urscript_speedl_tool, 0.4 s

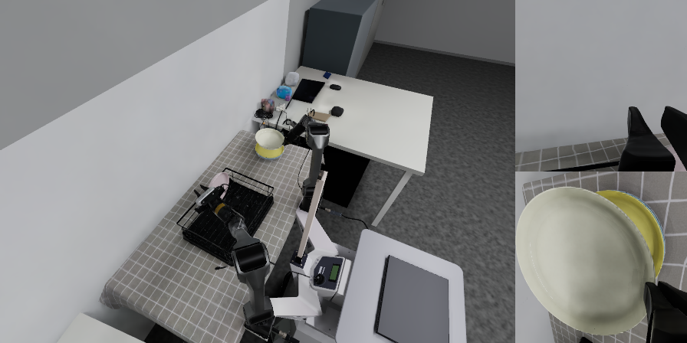R 169 989 1149, -47 86 20, 78 51 -35, 3. L -237 819 649, -72 3 70, 68 -17 71, 26. Camera 1101, 1 73 68, 100 -1 0

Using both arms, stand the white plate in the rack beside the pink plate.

speedl(in_tool([0.003, 0.002, 0.001, -0.01, 0.00, 0.00]), a=5) # right
rq_move(255) # right
speedl(in_tool([0.000, 0.000, 0.000, 0.00, 0.00, 0.00]), a=5) # left
rq_move(188) # left
